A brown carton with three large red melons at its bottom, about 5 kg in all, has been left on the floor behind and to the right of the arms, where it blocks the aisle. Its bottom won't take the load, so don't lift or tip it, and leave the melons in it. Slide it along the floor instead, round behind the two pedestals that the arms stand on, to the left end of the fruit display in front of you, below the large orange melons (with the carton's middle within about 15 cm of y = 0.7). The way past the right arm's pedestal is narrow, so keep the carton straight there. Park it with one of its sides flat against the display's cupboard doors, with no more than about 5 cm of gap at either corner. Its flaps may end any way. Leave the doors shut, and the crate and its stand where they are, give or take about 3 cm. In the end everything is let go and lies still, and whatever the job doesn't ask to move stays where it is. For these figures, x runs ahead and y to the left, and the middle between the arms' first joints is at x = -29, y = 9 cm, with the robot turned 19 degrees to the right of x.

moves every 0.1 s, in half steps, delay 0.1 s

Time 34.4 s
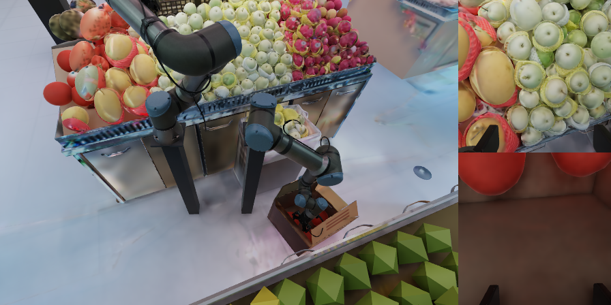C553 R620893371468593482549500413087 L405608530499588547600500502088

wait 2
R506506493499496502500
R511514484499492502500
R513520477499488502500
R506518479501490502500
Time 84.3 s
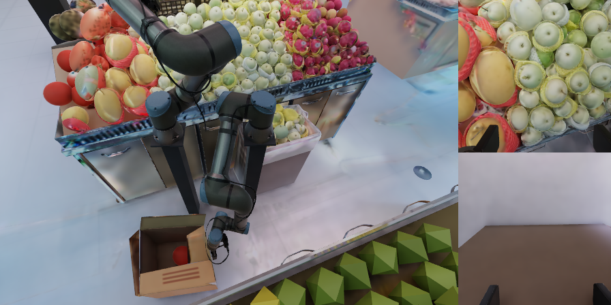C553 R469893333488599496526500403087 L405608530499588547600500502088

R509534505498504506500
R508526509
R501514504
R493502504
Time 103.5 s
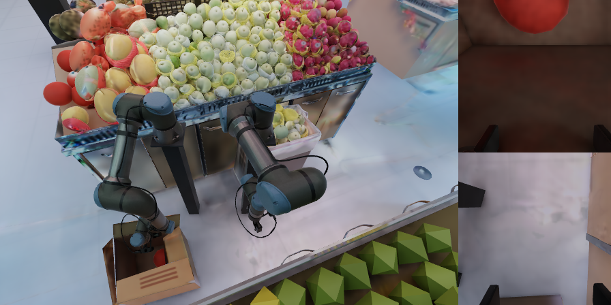C553 R534811353500600500534500406087 L363895359494595531402500481088

L496498530
L498498529
L496498530
L496498530
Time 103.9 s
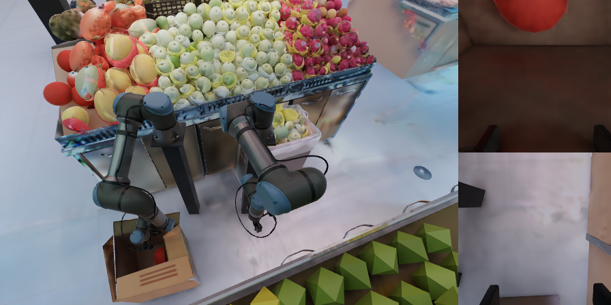C553 R534811353500600500534500406087 L362895362494595531402500481088

L496498530
L497498530502498501500
L497496530
L497496530
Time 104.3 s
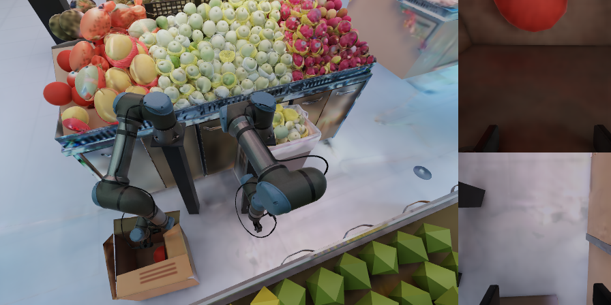C553 R534811353500600500534500406087 L362894365494595531402500481088

L496496528
L496498528
L496498530
L493496538
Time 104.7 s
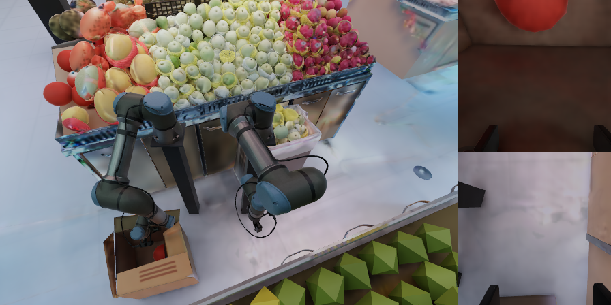C553 R534811353500600500534500406087 L361894367494595531402500481088

L494498542
L490498541502498501500
L497500530
L496500528
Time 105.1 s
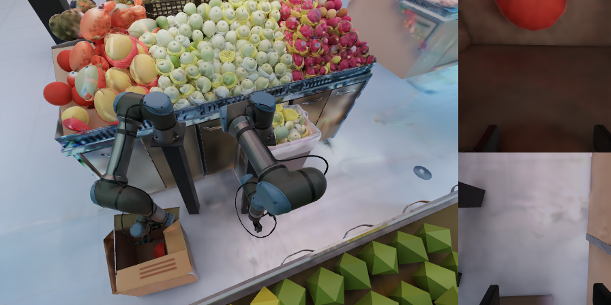C553 R534811353500600500534500406087 L360893371494595530402500480088

L498498529
L499498527
L501498525
L500498523
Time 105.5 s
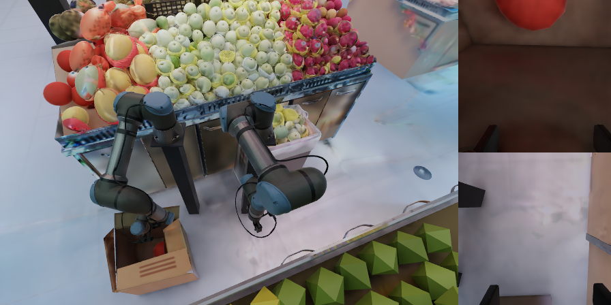C553 R534811353500600500534500406087 L360893373493595531402500480088

L499500525
L497500526
L498502520
L498500520
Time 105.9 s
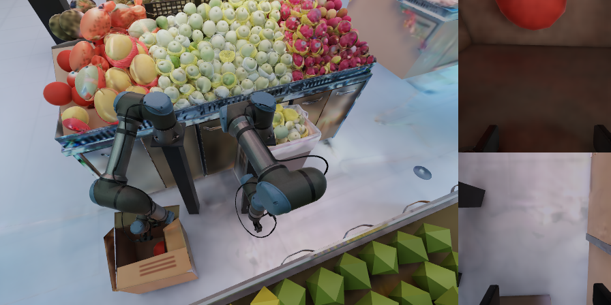C553 R534811353500600500534500406087 L359893374493595530402500480088

L500500523
L500498523
L500498521504498499500
L501498519
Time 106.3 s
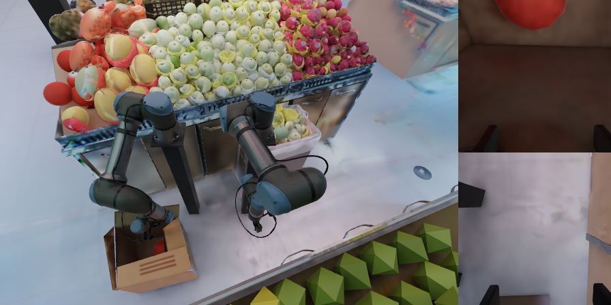C553 R534811353500600500534500406087 L359892376493595530402500480088

L499500518
L499500518
L499498518
L501498519
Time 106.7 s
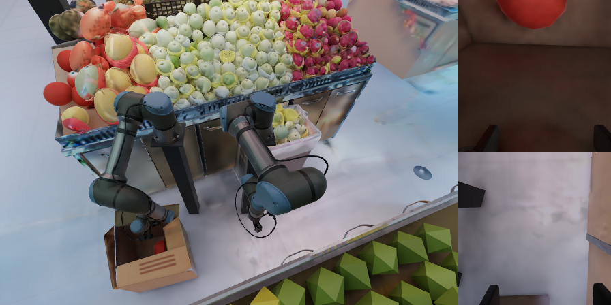C553 R534811353500600500534500406087 L359892376493595531402500479088

L501498517
L500500515
L499500516
L499500518
L499498518
